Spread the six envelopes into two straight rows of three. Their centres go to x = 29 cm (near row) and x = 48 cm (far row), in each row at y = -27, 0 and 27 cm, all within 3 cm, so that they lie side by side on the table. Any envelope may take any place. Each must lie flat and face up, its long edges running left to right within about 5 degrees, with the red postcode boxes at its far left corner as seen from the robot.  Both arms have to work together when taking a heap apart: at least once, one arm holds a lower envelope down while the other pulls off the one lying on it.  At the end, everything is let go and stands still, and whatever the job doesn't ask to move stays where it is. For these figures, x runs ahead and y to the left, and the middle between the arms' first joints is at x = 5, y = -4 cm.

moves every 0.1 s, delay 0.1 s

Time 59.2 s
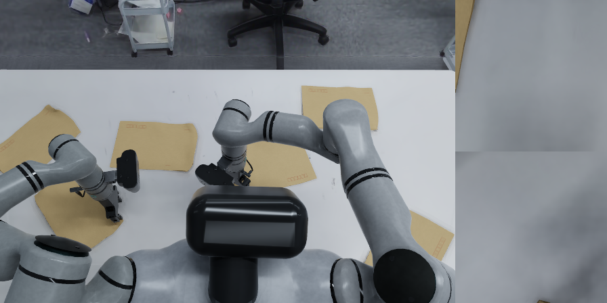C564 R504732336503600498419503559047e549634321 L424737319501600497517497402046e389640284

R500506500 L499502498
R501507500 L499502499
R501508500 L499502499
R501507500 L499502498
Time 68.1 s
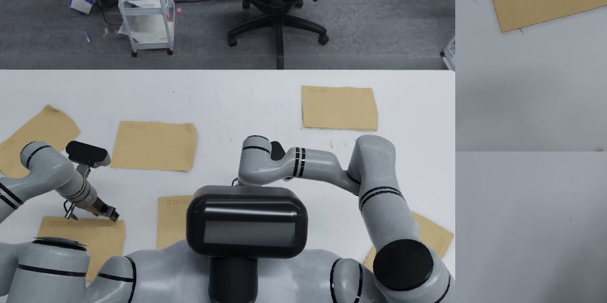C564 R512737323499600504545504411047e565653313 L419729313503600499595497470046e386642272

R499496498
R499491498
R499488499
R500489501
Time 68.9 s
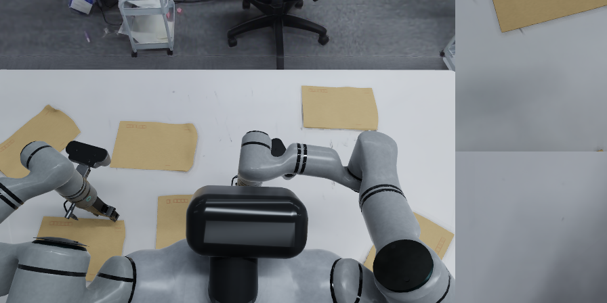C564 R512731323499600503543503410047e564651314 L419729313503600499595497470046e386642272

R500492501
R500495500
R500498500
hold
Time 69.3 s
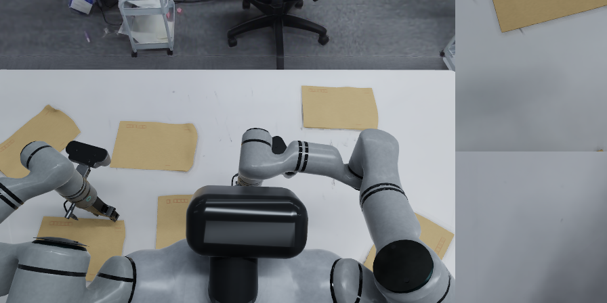C564 R512729323499600503543503410047e565650315 L419729313503600499595497470046e386642272

hold
R510499500500504500500 L505500513504503499518
R520499500500509500500 L510500527508505498518
R532500501500514500500 L514499534512507496513
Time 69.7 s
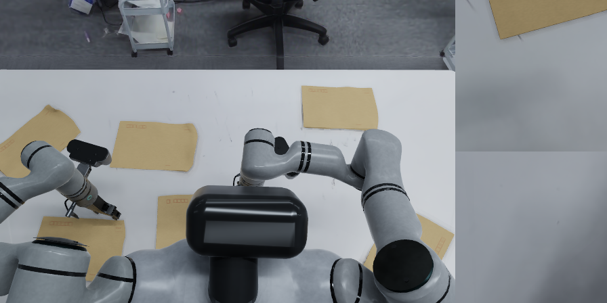C564 R514729322499600503540503408047e567650314 L420729316504600502595497468056e386642272

R536500501500516500500 L515499533513508496500
R528501501500512500500 L510500522509505497500
R528501501500511500500 L511499522509506496500
R532500501500514500500 L512499527511508495500
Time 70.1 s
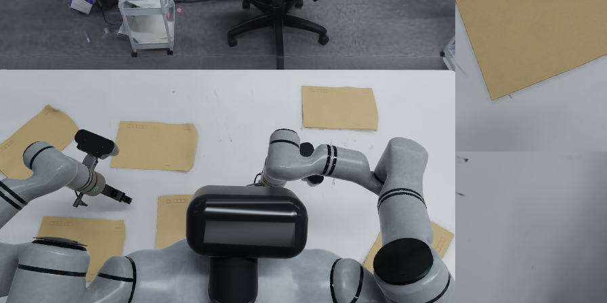C564 R526729322499600503522503403047e578652311 L425729328510598516591498458063e387645271

R528500501500512500500 L509500522509505496500
R528500500500512500500 L509500522509505496500
R533500500500515500500 L512500528511507494500
R529501500500512499500 L510499522509505495500
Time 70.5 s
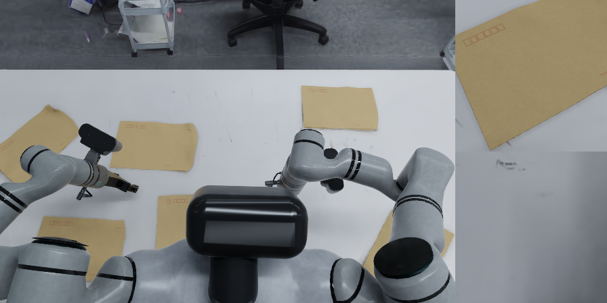C564 R537729322499600503504503400047e587652305 L430728338519594529586499449063e388647269

R529501500500512499500e519506481 L510500521508505494500
R532500500500514500500e522507476 L512500527511507493500
R528501499500512500500 L509499523509504494500e507512497
R528501499500512500500 L511500521508505494500
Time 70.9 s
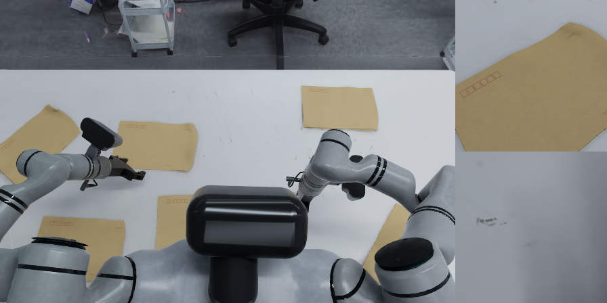C564 R550729322501600503484503401047e597653297 L434728349530587540580500441063e390650268

R532500500500514500500 L513500526509507493500
R528500499500512500500 L511499522507505493500
R528500499500512500500e512505479 L512498524508505492500
R532501499500515500500e512506475 L513499528510507491500
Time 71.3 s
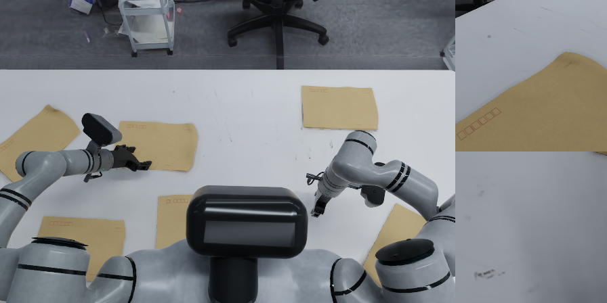C564 R561729322500600504467504406047e603653290 L438728358542578546574500432063e393654270

R527502498499512499500 L511498523507504493500
R528501498499512500500 L513502524506504492500
R533500500500515500500 L514507529509507491500
R529501498500512499500 L514506522506504491500
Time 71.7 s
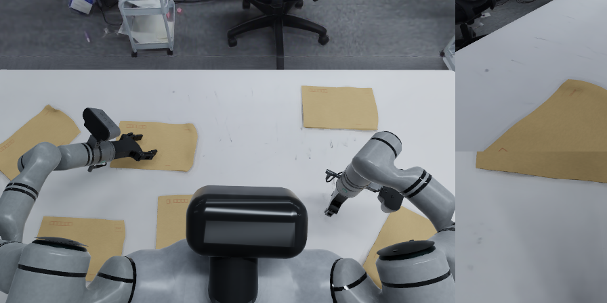C564 R573729322501600503449503414047e607653282 L441730369553568551567502426063e398659275

R527501499500512500500e505503482 L512505509502502494500
R532501500500515501500e505503480 L505507502
R527502497499512500500 L502507500
R527501497499512500500 L502506500
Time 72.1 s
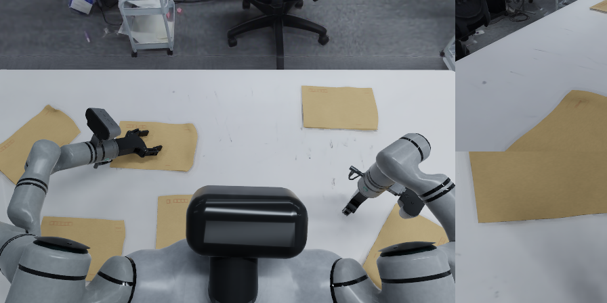C564 R583729322502600503437503423047e610653276 L444732371557564551566500425063e403662280

R532500500500514500500 L501508500
R528500499500512499500 L501507500
R527500499500512500500 L502504500
R532501500500515500500 L501503501
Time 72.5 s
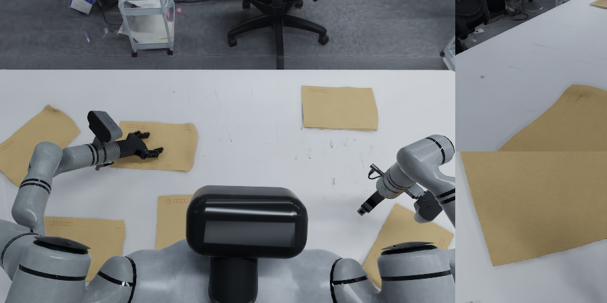C564 R595729321502600502423503436047e612652271 L444735371558564551566500425063e404663280

R528501499500512499500e500502492 L501503500
R522504499500510500500e498504494 L501502500
R521507498499510501500 L501502500
R522507499500510500500 L500503499
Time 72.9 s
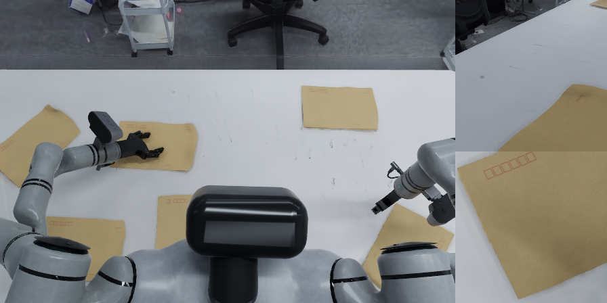C564 R606730321503600501413503450047e613651268 L444735371558564551566500425063e405664281

R518505500500508500500 L500503499
R511503499500505500500 L500503499
R504505500 L500503499
R500509501 L500503498
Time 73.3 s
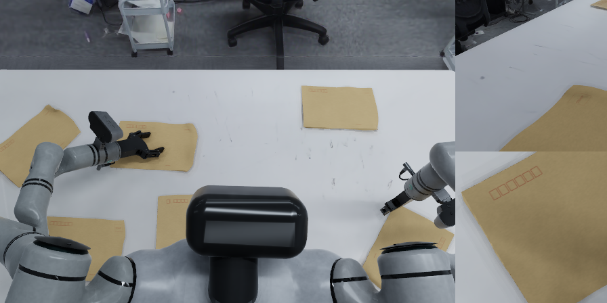C564 R611732321503600502410503457047e613652267 L444735372558563551566500425064e405664281

R500508500 L499503498
R499507499 L499503498
R500508499 L499502498
R500509499 L499502498
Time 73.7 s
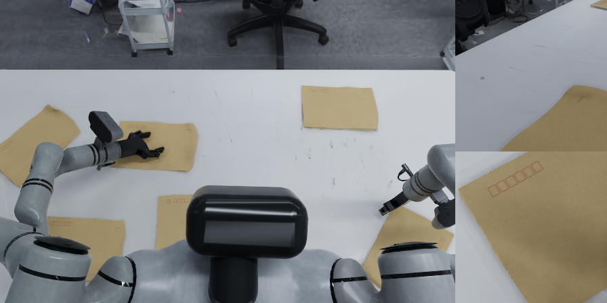C564 R611734321503600502410503457047e612652267 L444735372558563551566500425064e405664281

R500507499 L499502498
R499505499 L499502498
R500505499 L499502498
R500505499 L499502498
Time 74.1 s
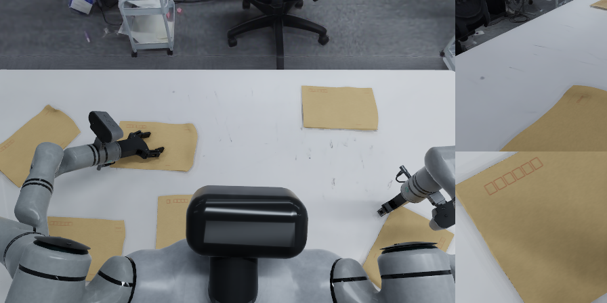C564 R611736321503600502410503457047e612653267 L444735372558563551566500425064e405664281

R500503499 L499502498
R500503499 L500502499
R500503499 L500502499
R500503499 L499502499
R500503498 L499502499
R500503498 L499502498
R500503499 L499502498
R500503499 L500502499
R500503498 L500502499
R500503498 L499502499
R500503499 L499502499
R500503499 L499502499
R500503499 L499502499
R500502498500495500500 L503502498
R501502497500491500500 L506501498
R502502495499486500500 L512501498500499501500
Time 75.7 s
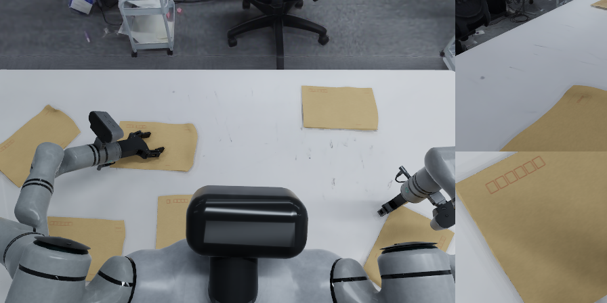C564 R611737321503600502412503452047e612653267 L445735372558564551567500425064e405664281

R504502493499483500500 L516502497
R505502493499482500500 L520502497
R505502493499481499500 L523502497499500500500
R505502494499481500500 L525502496
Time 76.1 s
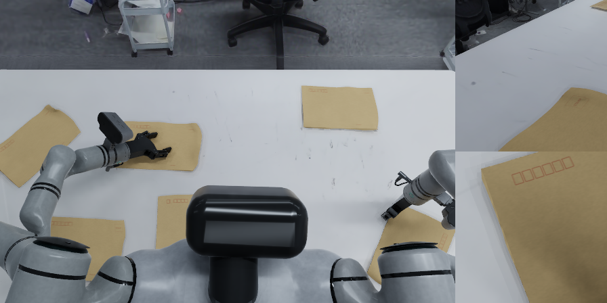C564 R612737320502600503427503431047e613651265 L451735372556564552568500427064e405666278

R506502494500481500500 L525502496500500500500
R506502494500482500500 L525502495
R506502494499481499500 L526502495500500500500
R507502494499481499500 L526502495
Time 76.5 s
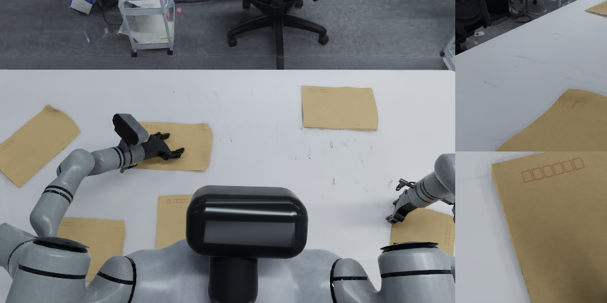C564 R614737319501600504450504413047e615649264 L460735371556564553569500428064e407667277

R507502494499482500500 L526502495499500500500
R508502495499482500500 L525502495
R508502496499482499500 L526502495500500501500
R508502496499482499500 L528502495e513509498
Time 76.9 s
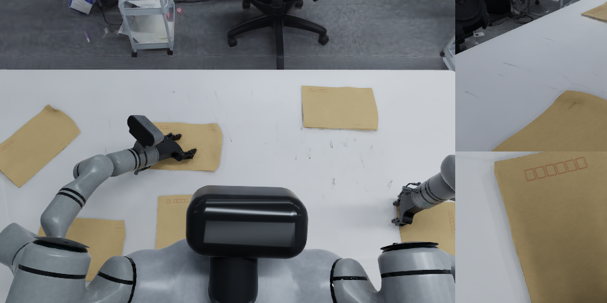C564 R616737318500600504480504402047e616646263 L471735370554564555571500430064e410669277

R507502497499481499500 L527502495
R507502498499481499500 L526502495499500500500
R507502498499481500500 L526502495
R507502499499481500500 L527502494
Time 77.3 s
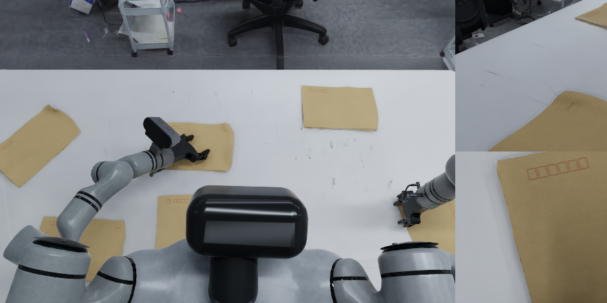C564 R618737318499600504506504400047e617645264 L479735370553564556572501430064e414672276

R507502499500482499500 L526502495
R506502500500482499500 L526502495
R506502500499481500500 L526502494
R507502501499481500500 L517502495
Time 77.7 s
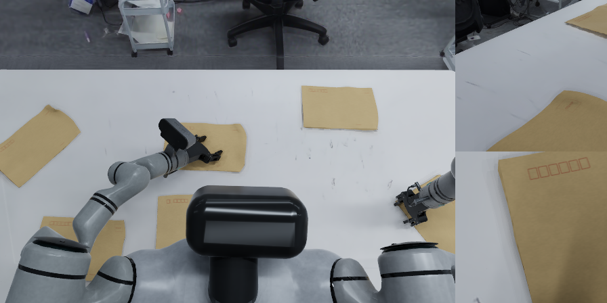C564 R620737319498600503538504407047e617643265 L490735369553563556572501430064e420675276

R506502502500482500500 L508502496
R500500500500500500500 L500500500500500500500
R500500500500500500500
R499501498500493500500
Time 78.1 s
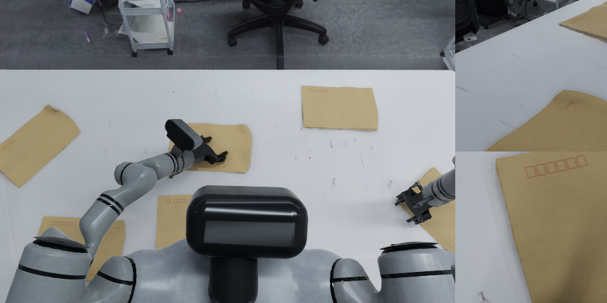C564 R621737319498600503547504412047e618642266 L491735368554563556571501430064e422676276

hold
hold
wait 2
R500494499 L503501499
R500488499 L506502498499501499500
